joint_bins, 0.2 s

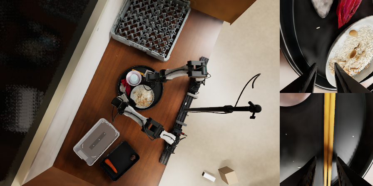R joints 25 104 54 -26 7 24, 322 -123 19, 26 -1 -97, 0 -100 1, 36. L joints -11 130 98 -61 18 16, 397 120 37, -13 -31 -94, -43 -84 33, 33. Camera 317 151 1511, 4 -9 -100, -92 -39 0

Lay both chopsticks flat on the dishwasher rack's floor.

128 128 128 128 128 128 99 128 127 126 130 128 128 77
